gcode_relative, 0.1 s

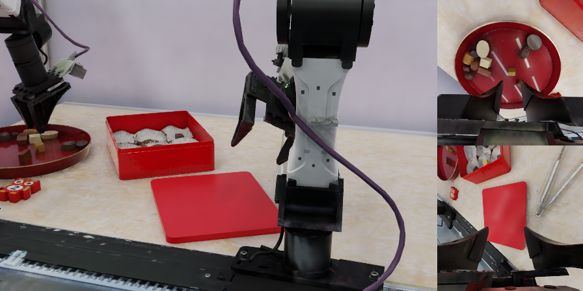R 235 -182 113, 40 62 -68, 45 -78 -44, 86. L 361 352 69, 26 -14 -95, -46 -89 1, 43. Camera -683 -397 435, 90 28 -32, 30 -95 0

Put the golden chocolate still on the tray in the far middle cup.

T1 G91 G1 X0.0 Y0.0 Z0.0 A0.0 B0.0 C0.0 S85.8
T2 G91 G1 X0.5 Y-0.6 Z-6.2 A0.0 B-0.2 C0.0 S43.4
